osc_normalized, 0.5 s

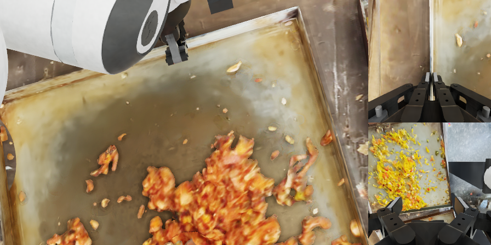R 332 -285 324, 0 0 -100, -100 3 0, 85. L 594 171 41, 0 -1 -100, -96 -27 0, 4. Camera 284 34 754, 26 16 -95, 4 -99 -16

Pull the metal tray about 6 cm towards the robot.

[0.000, 0.000, 0.000, 0.000, 0.000, 0.000, -1.00, 0.000, 0.002, 0.000, 0.000, 0.000, 0.000, 0.90]
